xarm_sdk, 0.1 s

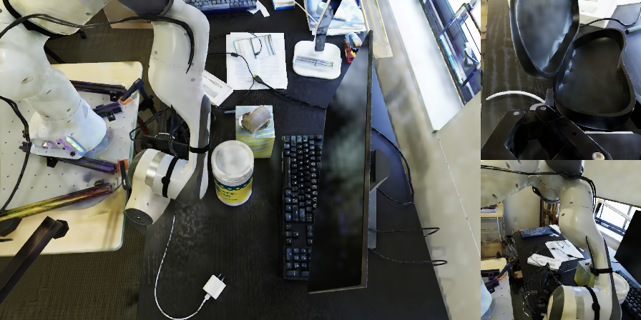R 311 -20 17, 26 86 -44, 95 -30 -1, 72. Camera 442 -538 880, 3 45 -89, 100 -7 0
arm.set_servo_cartesian([310.6, -20.1, 16.8, -178.4, -63.7, 71.0])
arm.set_gripper_position(694)

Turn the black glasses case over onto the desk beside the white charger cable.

arm.set_servo_cartesian([304.6, -24.5, 15.5, -180.5, -62.4, 73.5])
arm.set_gripper_position(305)
